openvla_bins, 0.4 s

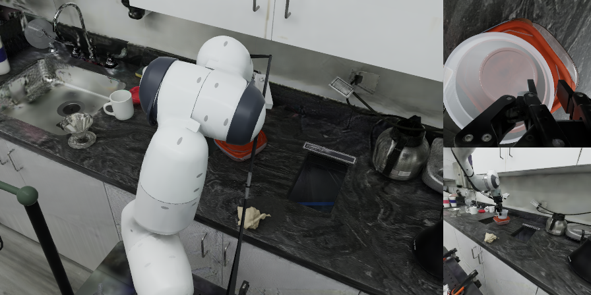R 71 -48 1334, 17 65 74, 5 75 -66, 31. Camera 986, 0 -73 -68

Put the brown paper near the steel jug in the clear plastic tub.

128 128 128 128 128 128 89
